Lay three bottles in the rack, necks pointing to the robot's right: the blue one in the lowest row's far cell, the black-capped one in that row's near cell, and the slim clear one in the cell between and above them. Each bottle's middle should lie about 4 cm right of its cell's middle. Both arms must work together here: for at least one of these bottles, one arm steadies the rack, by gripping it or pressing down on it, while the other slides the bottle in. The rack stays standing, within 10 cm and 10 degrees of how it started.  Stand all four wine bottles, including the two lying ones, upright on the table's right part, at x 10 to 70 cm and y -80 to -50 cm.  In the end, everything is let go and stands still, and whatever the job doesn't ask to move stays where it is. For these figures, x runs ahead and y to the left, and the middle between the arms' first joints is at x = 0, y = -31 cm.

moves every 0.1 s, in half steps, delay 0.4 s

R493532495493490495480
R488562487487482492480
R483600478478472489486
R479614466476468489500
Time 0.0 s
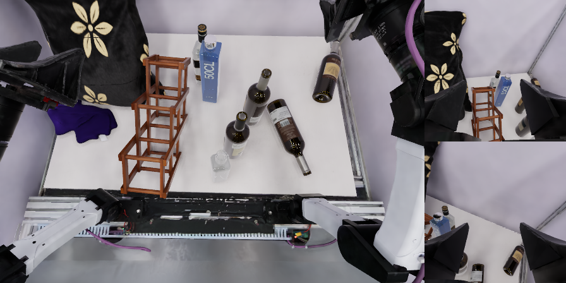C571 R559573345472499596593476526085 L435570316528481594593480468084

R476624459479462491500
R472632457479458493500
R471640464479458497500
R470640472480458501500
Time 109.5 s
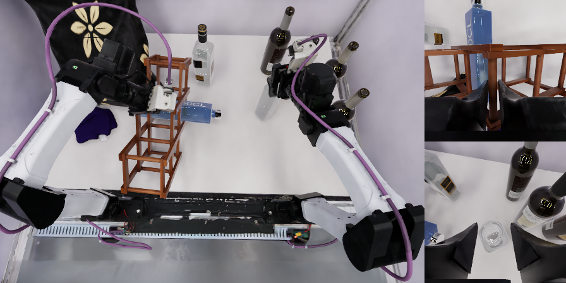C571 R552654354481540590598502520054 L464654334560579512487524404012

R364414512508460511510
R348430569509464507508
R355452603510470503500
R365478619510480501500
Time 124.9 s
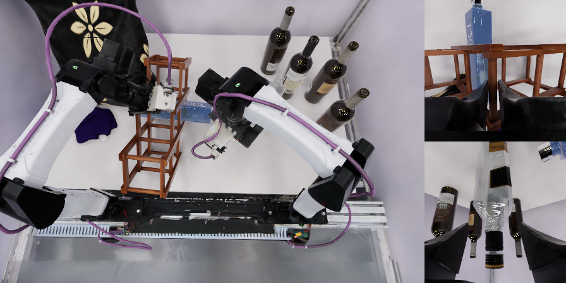C571 R527654329522594526427498568084 L464654334560579512487524404012

R502516514509498507500
R497504508509498507500
R495494507509498507500
R493484507509498509500
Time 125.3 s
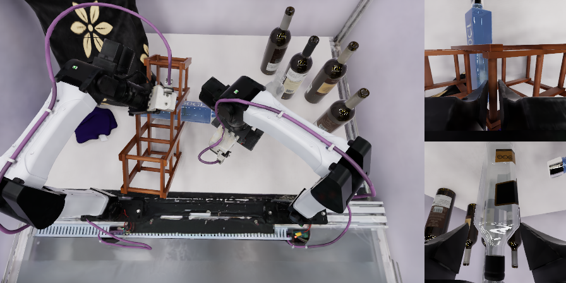C571 R529663330524594524422503563084 L464654334560579512487524404012

R495480507509498507500
R495480507509498507500
R497480505509500507500
R497482505509500507500
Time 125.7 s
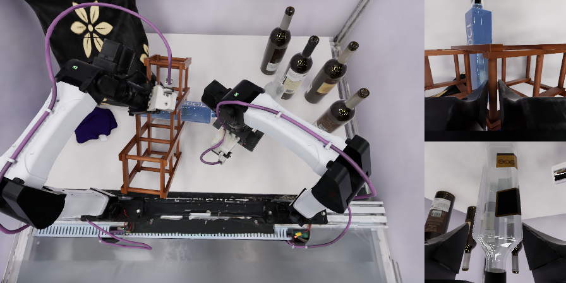C571 R530667330524594524422504562084 L464654334560579512487524404012

R499488504507500505500
R499496504
hold
R500504502
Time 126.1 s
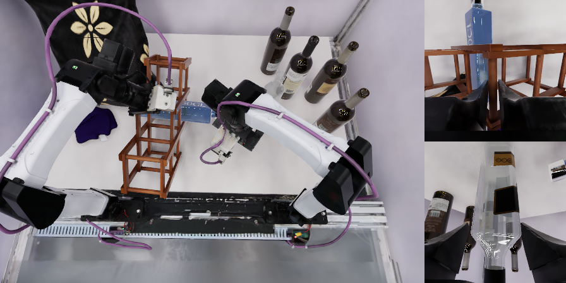C571 R530666331522594526422501562084 L464654334560579512487524404012

R500504500
R500504500
R500504500
R500504500
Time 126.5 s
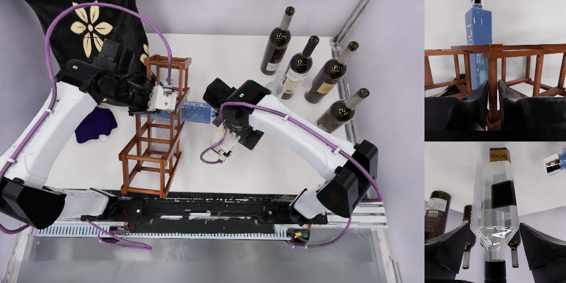C571 R529664331519594528422497562084 L464654334560579512487524404012

R500504500
R500504500
R500504500
R500504500
R500504500
R500504500
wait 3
R500502500500500498460
R500500500500500498460
R500500500500500500460
R502500498500500500460
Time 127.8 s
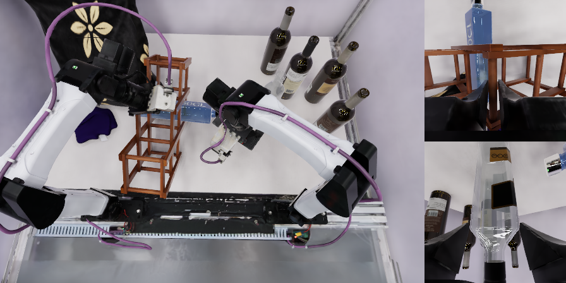C571 R529664331520594528422498562084 L464654334560579512487524404012

R502500498498500500460
R500500498498500500460
R509472491496502499490
R516446482492504497490
